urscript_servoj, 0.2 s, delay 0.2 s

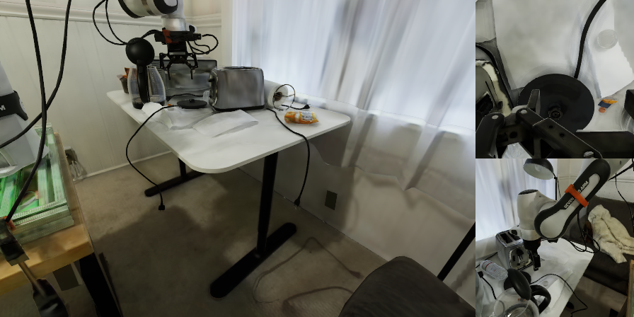R joints 14 19 9 -120 -8 142 -27, 545 231 140, 4 -1 -100, -84 55 -4, 84. Camera 115 -647 283, 57 67 -48, 77 -64 2
servoj([0.2438, 0.3344, 0.1646, -2.0911, -0.1396, 2.4751, -0.4702])
rq_move(0)

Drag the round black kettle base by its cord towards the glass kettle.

servoj([0.2324, 0.2993, 0.1905, -2.0093, -0.0862, 2.3273, -0.5008])
